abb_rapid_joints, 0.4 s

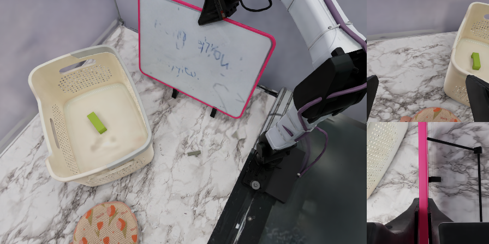R joints -41 90 98 -59 -40 -17, 336 -468 300, 78 17 -60, -2 -95 -31, 7. L joints -28 52 59 -10 -10 -7, 311 184 381, 96 -28 -6, -27 -96 11, 92. Camera 136 -8 754, 19 -35 -92, -87 -49 1
T_ROB_R: MoveAbsJ [-41.2,90.3,97.9,-59.3,-40.4,-17.4], vmax, fine, tool0;
T_ROB_R: g_MoveTo 7.1;
T_ROB_L: MoveAbsJ [-27.7,51.8,59.3,-10.4,-9.8,-7.4], vmax, fine, tool0;
T_ROB_L: g_MoveTo 91.8;

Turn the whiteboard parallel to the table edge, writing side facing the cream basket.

T_ROB_R: MoveAbsJ [-42.2,88.1,90.2,-51.0,-42.1,-23.4], vmax, fine, tool0;
T_ROB_R: g_MoveTo 20.0;
